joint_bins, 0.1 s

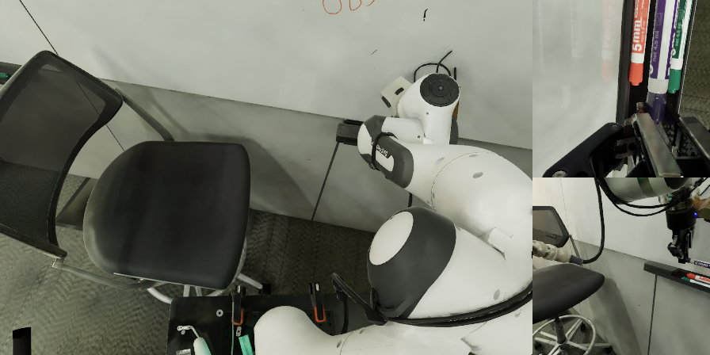R joints -73 25 48 -117 -31 155 -88, 617 -302 189, 37 -12 -92, -91 13 -39, 17. Camera 45 55 1009, 45 0 -89, 1 -100 0

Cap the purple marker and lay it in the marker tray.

127 129 129 128 127 127 128 1
